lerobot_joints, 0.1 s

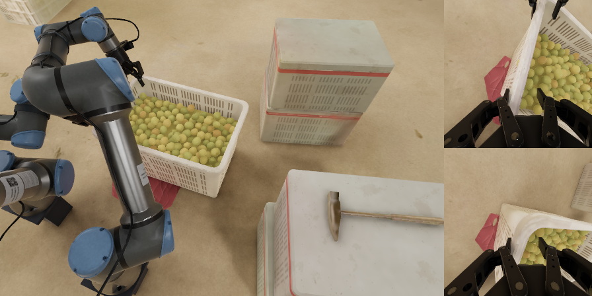R joints -49 -136 -54 -103 75 27, 564 216 280, -1 -46 -89, 50 -77 40, 56. L joints -72 -51 -157 -39 69 -11, 345 160 287, 50 -11 -86, 50 -77 40, 57. Camera 42 -585 1073, 48 32 -82, 56 -83 0
{"right_j1.pos": -49.2, "right_j2.pos": -135.9, "right_j3.pos": -54.5, "right_j4.pos": -102.5, "right_j5.pos": 74.9, "right_j6.pos": 26.7, "right_grip.pos": 64, "left_j1.pos": -72.1, "left_j2.pos": -50.6, "left_j3.pos": -157.1, "left_j4.pos": -38.9, "left_j5.pos": 69.3, "left_j6.pos": -11.4, "left_grip.pos": 65}

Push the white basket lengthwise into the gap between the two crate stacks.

{"right_j1.pos": -49.0, "right_j2.pos": -136.1, "right_j3.pos": -53.7, "right_j4.pos": -103.1, "right_j5.pos": 74.9, "right_j6.pos": 26.9, "right_grip.pos": 64, "left_j1.pos": -69.8, "left_j2.pos": -48.8, "left_j3.pos": -157.5, "left_j4.pos": -40.9, "left_j5.pos": 68.2, "left_j6.pos": -9.2, "left_grip.pos": 64}
